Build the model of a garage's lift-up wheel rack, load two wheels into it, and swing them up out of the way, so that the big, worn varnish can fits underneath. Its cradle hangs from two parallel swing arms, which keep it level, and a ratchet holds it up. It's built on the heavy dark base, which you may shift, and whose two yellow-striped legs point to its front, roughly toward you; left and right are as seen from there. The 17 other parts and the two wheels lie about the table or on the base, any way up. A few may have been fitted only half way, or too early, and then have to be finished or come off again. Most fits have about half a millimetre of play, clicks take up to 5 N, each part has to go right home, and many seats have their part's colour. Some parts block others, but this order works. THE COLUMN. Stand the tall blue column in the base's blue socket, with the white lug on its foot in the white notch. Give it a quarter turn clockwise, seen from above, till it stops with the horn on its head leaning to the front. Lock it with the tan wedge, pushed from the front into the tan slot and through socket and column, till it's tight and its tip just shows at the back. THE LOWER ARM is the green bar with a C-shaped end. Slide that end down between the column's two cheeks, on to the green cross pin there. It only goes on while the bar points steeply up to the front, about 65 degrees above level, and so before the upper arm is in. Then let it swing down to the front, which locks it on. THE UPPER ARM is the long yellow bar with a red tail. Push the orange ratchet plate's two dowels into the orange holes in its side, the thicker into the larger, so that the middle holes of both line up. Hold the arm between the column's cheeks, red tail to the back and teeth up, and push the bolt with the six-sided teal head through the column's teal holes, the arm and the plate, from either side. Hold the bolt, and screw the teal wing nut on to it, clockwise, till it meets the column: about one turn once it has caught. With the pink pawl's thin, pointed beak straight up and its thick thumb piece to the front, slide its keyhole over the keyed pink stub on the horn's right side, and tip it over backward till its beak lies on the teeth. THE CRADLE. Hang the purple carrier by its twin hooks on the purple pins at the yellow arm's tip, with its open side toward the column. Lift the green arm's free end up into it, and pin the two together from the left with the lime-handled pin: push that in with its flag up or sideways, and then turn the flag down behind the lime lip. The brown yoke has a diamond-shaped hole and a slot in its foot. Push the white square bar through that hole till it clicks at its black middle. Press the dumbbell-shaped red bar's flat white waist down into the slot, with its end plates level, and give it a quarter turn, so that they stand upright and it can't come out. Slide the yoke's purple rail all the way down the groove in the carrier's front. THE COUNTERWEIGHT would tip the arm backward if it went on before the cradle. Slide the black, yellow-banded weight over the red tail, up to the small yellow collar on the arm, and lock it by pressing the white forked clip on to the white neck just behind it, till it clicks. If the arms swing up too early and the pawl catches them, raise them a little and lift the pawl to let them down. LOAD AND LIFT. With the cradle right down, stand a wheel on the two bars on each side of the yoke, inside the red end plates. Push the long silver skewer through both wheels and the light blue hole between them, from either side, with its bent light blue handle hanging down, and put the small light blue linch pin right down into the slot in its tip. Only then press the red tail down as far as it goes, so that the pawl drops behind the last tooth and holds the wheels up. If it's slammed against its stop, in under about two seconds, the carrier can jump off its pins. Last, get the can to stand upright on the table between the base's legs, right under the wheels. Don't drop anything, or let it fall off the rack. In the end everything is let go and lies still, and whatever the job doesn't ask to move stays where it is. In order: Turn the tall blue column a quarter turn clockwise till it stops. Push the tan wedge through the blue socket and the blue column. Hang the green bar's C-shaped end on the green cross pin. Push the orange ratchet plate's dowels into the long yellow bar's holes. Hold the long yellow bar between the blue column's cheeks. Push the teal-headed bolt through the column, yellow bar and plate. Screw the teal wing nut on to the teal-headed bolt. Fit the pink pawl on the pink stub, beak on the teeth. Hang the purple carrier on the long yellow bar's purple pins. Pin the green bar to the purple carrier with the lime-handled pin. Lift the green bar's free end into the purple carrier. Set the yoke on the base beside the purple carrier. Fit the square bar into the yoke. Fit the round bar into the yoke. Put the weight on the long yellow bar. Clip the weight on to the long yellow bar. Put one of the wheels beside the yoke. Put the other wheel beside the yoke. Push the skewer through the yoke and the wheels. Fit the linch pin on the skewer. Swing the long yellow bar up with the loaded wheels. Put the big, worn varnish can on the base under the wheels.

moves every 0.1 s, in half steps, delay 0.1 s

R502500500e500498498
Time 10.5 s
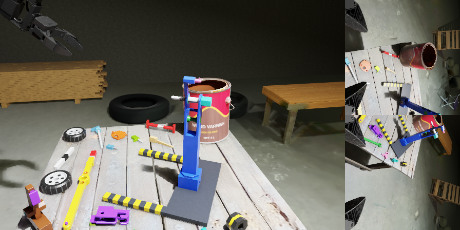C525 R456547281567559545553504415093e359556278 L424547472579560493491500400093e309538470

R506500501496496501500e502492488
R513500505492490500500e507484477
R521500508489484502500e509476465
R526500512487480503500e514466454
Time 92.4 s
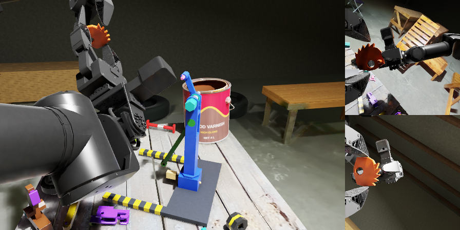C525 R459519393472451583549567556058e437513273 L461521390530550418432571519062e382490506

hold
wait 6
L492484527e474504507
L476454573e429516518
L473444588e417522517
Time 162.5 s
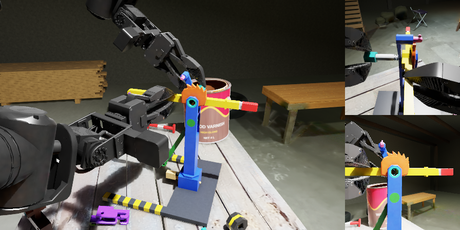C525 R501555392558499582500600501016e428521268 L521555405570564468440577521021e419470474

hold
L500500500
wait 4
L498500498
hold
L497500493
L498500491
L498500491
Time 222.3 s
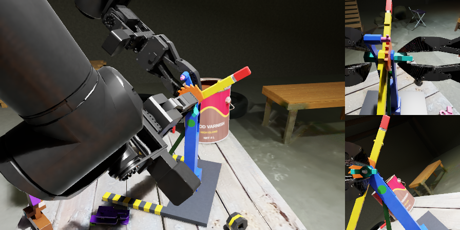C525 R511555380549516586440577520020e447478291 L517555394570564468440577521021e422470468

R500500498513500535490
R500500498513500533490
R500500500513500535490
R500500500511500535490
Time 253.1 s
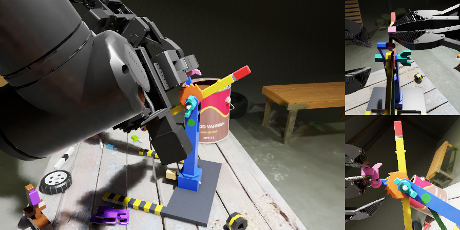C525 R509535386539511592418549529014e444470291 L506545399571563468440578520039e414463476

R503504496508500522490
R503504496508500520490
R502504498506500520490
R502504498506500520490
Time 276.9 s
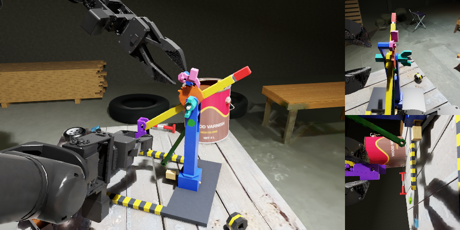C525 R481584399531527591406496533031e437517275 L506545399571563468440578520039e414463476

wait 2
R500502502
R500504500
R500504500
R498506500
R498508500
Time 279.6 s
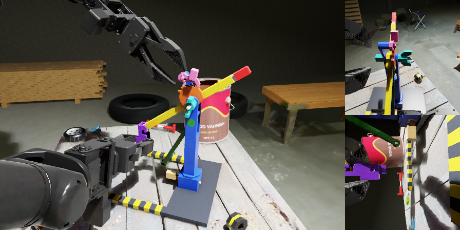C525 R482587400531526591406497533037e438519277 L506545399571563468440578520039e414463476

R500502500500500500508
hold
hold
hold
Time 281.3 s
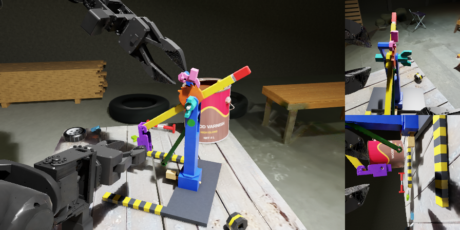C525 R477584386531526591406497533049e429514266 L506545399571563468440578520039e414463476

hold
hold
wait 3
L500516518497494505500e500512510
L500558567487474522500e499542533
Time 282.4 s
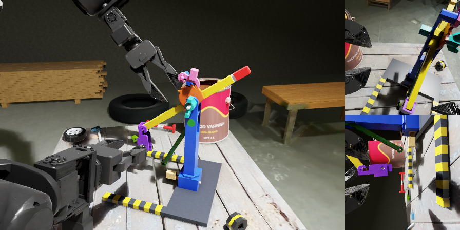C525 R477584386531526591406497533049e429514266 L500571426555581480417552481039e410479488

L329694660470426575500e429604567
L337646615475440562500e432578549
L390586567484462537500e453546529
L456532525495484515500e481518510
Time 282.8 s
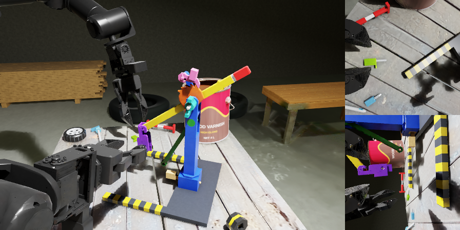C525 R477584386531526591406497533049e429514266 L471604453522596481421506439039e399497499

L493506503
L503498496
hold
hold
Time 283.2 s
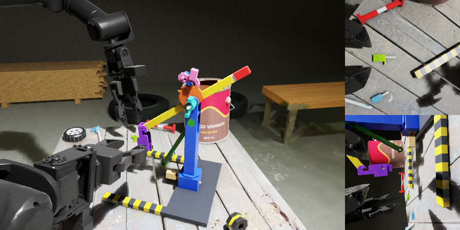C525 R477584386531526591406497533049e429514266 L466608456517597481425500434039e397499500

L500508498
L501516496
L503520495
L503512496
L500512498
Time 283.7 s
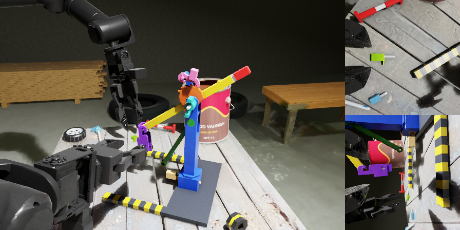C525 R477584386531526591406497533049e429514266 L466610455517597480425500434039e398500500

L502514498
L500516498
L500514498
L500512500
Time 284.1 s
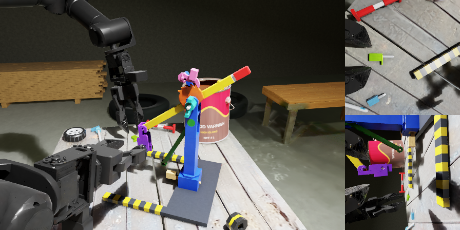C525 R477584386531526591406497533049e429514266 L466612455517597480425500434039e399501499

L500510500
L500510500
L500512498
L500510498
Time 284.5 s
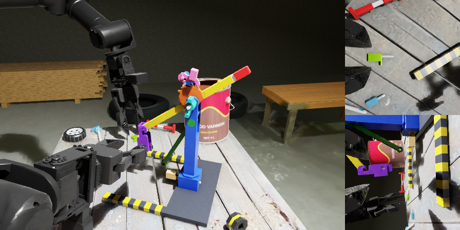C525 R477584386531526591406497533049e429514266 L467614454517597480425500434039e400502499

L500510500
L500510500
L500512500
L500510500
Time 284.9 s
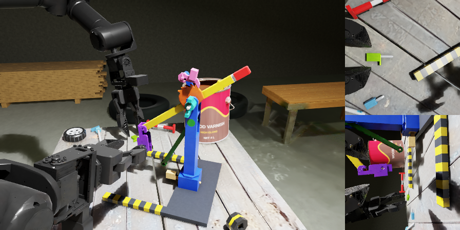C525 R477584386531526591406497533049e429514266 L467615454517597480425500434039e400503498

L500508500
L500510498
L500512498
L500510500
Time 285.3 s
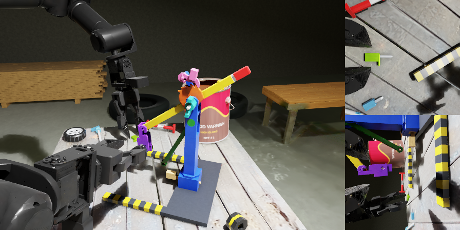C525 R477584386531526591406497533049e429514266 L467617454517597480425500434039e401503498

L500506500
hold
hold
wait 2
L500502502498502500461
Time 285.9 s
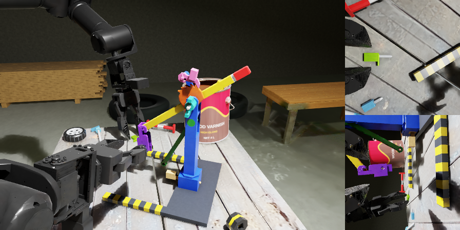C525 R477584386531526591406497533049e429514266 L467618454517597480425500434039e401504498

L500500502498502502461
L497500504500500502470
L500500502502500500484
L500500500500500500484
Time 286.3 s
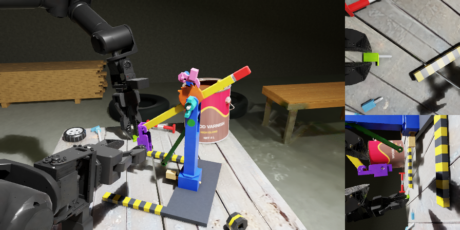C525 R477584386531526591406497533049e429514266 L467618454517596480425499434017e401504498

L500500500500500500484
L500486500
L500474498
L505440497
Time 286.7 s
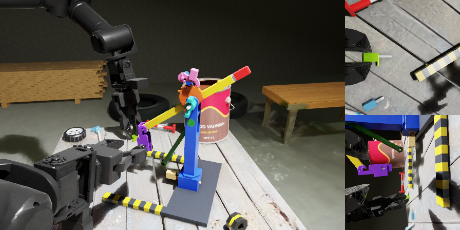C525 R477584386531526591406497533049e429514266 L467617454516597481425499434017e401503498

L507412497
L513434497
L511472496
L500496498
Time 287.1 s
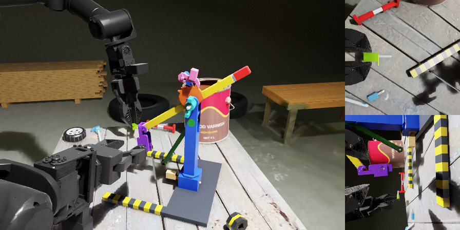C525 R477584386531526591406497533049e429514266 L467606454517597481425500434017e399498499

hold
hold
hold
hold
hold
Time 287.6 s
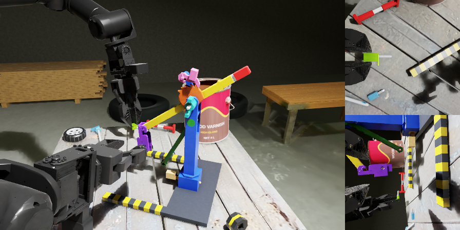C525 R477584386531526591406497533049e429514266 L467606454516597480425499434017e399498499

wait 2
L510498492498502498490e505500497
L534490473497512493490e519496490
L562480448494526489490e538492477
L582468421493540484490e552488466
L583462405495552485490e560486456
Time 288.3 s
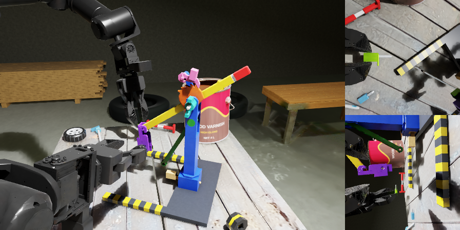C525 R477584386531526591406497533049e429514266 L476602446519595474417502444017e404497496

L571458394499564487490e566484447
L553458395504570491490e566482440
L532466407509572496490e560480437
L514474425515568499490e554482440
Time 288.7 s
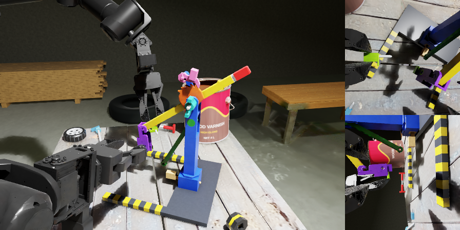C525 R477584386531526591406497533049e429514266 L488594426512593466401509488017e415494487

L502482449518558500490e542484446
L498488469518544500490e531488458
L499494484512526501490e518492473
L501498494504510501490e509498488
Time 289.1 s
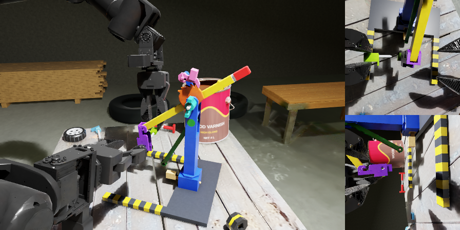C525 R477584386531526591406497533049e429514266 L488590416501597475404508526017e423491477

hold
hold
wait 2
R504504499500500502500e502500502
R511516498500500510500e509500508
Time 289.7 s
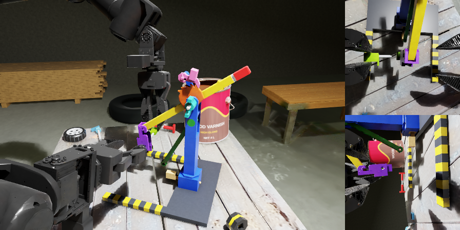C525 R477584386531526591406497533049e429514266 L489590416500597476404507529017e424491476

R521530496500500518500e517502516
R530538494501498525500e524502523
R540538492502498529500e527502528
R551530492506500530500e530502533
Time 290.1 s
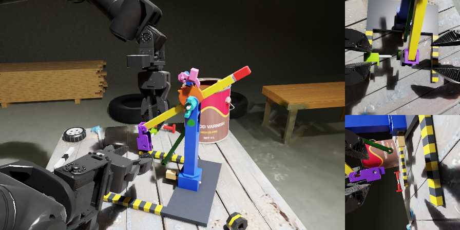C525 R481589385525529592407482531049e432514269 L489590416500597476404507529017e424491476

R557518492510502529500e531502535
R561508492511504525500e529500535
R561496492512504519500e527500534
R556488495513504515500e522500531
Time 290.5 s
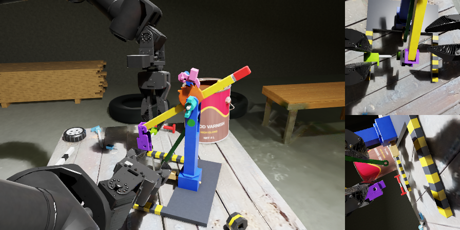C525 R491592384521526594413461530049e438515275 L489590416500597476404507529017e424491476

R546488495510504510500e517500524
R529492498505502505500e511500515
R513498499e505500507
R504500499
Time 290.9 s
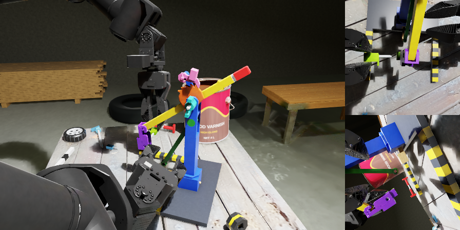C525 R499589383521522595416453529049e441514279 L489590416500597476404507529017e424491476

hold
hold
hold
R502502502500500500474
R503502505500500500474
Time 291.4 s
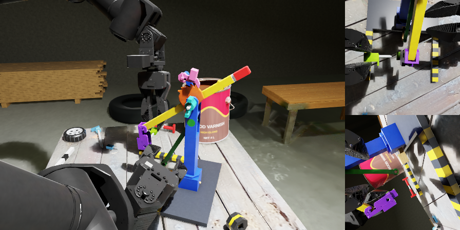C525 R499589383521522595416453529047e441514280 L489590416500597476404507529017e424491476

R501502504500500500479
R501504504500500500492
R501504506
R501504506
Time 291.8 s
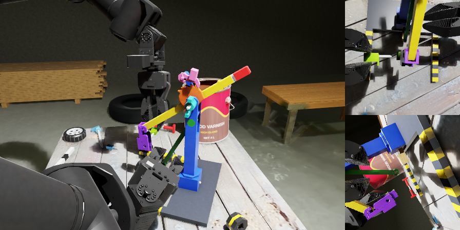C525 R499590384521522595416454529023e442514280 L489590416500597476404507529017e424491476

R501502506
R501502504
R501502504
R501504504
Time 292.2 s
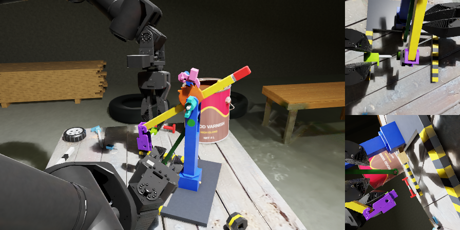C525 R499590385520522595416454529023e442515281 L489590416500597476404507529017e424491476

R501504506
R501504504
R501502504
R501502504
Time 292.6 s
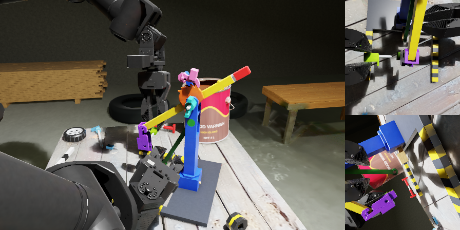C525 R500590386520522595416454529023e442515282 L489590416500597476404507529017e424491476

R501502506
R501504504
R501504504
R501504504
